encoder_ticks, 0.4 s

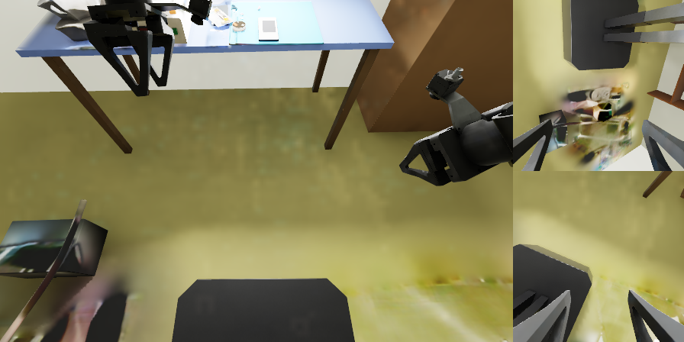R joints -61 69 80 -139 -72 -45 66, 426 -252 154, 33 12 -93, 41 -91 3, 59. L joints 108 -32 -129 79 134 -53 -90, 512 182 241, -52 -7 -85, -85 -7 53, 92. Torso joints 119. Base. Camera 221 25 472, 50 -1 -86, -1 -100 0
1355,2834,2957,470,1230,1532,2795,59,3280,1687,575,2941,3573,1444,1029,92,119,0,0,2048

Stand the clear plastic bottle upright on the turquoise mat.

1369,2834,2957,479,1234,1535,2778,60,3275,1688,572,2940,3573,1444,1029,92,113,0,0,2048
